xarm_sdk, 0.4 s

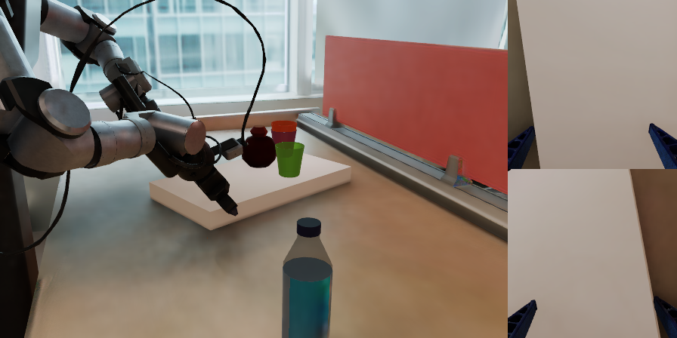R 449 -66 46, 52 51 -68, 35 -86 -38, 103. L 392 109 42, 51 -20 -84, 27 -89 38, 103. Camera 195 -1119 467, 29 91 -31, 95 -30 -1
right.set_servo_cartesian([448.5, -65.5, 45.8, -151.1, -38.7, 3.0])
right.set_gripper_position(850)
left.set_servo_cartesian([391.8, 108.9, 42.1, 155.8, -23.3, 27.1])
left.set_gripper_position(850)

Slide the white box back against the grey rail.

right.set_servo_cartesian([445.0, -35.9, 48.5, -148.7, -38.7, 0.4])
right.set_gripper_position(848)
left.set_servo_cartesian([411.4, 119.0, 48.7, 154.2, -24.3, 25.4])
left.set_gripper_position(846)
